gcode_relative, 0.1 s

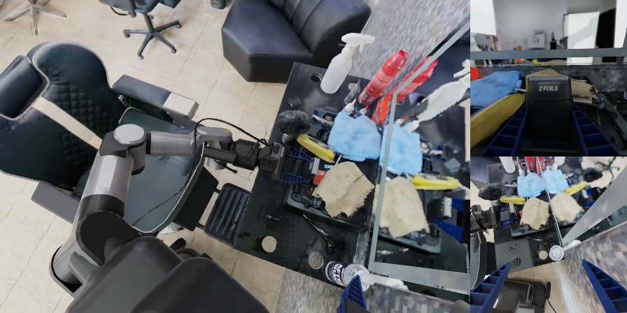R 249 -221 570, 59 6 -80, 14 -99 3, 102. L 474 -29 261, 37 -93 5, -93 -37 0, 55. Camera 169 3 985, 27 21 -94, 62 -78 0

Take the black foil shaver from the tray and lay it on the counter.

T2 G91 G1 X0.0 Y0.0 Z0.0 A0.0 B0.2 C0.0 S13.6
